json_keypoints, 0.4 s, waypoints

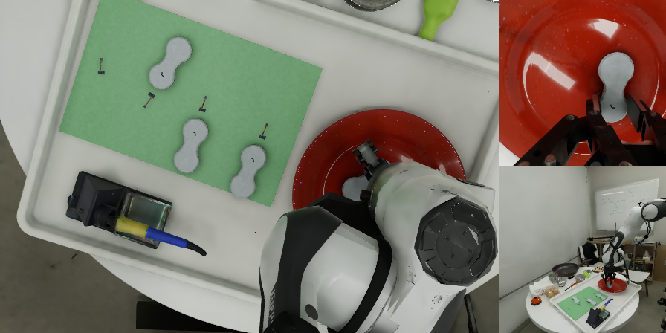R 593 -193 33, 0 0 -100, 79 61 0, 34. Camera 725 -34 855, -15 2 -99, 2 -100 -3
{"arm": {"points": [592.7, -193.3, 152.9, 571.5, -209.4, 32.8, 614.5, -176.4, 33.1]}}

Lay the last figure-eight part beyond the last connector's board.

{"arm": {"points": [603.4, -144.2, 219.8, 596.3, -151.5, 99.8, 610.8, -137.7, 99.8]}}
